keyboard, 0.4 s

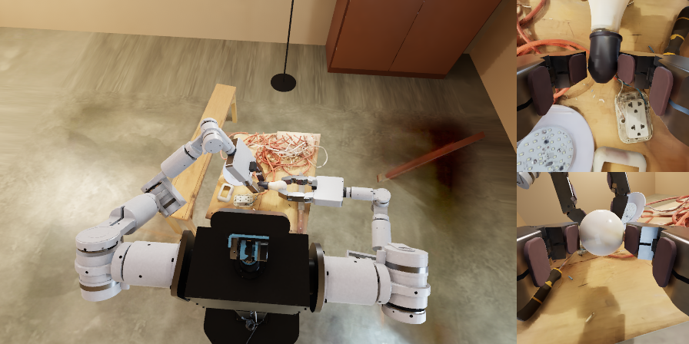R 126 1183 605, -96 21 20, 26 32 91, 60. L 33 1202 625, 46 88 -8, -15 -1 -99, 35. Camera 1273, 1 86 50, 100 -1 0

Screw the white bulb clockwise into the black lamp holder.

R> f2 k11 e3 j2 x1 L> d1 w2 x1
